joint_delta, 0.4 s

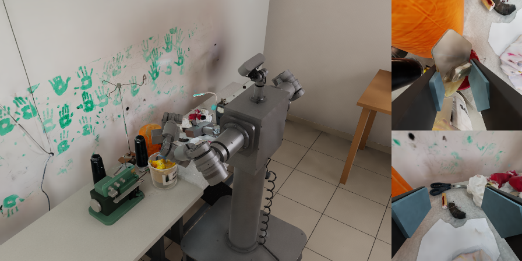R joints 133 -90 -4 72 -22 -88 -73, 526 -196 128, 90 -22 -37, -24 -97 -1, 67. L joints -138 -112 152 -50 -24 71 -22, 532 25 123, 29 -25 -92, -64 -77 1, 27. Camera -546 1206 1314, 49 -67 -56, -81 -59 0

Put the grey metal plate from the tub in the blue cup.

R500500500500500500500501 L533471527620539384460488
